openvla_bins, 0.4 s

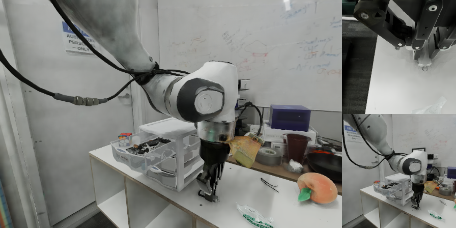R 110 223 428, -1 98 21, 61 -16 78, 17. Camera 318, -4 -98 -19

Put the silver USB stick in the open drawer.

125 89 120 128 143 129 0
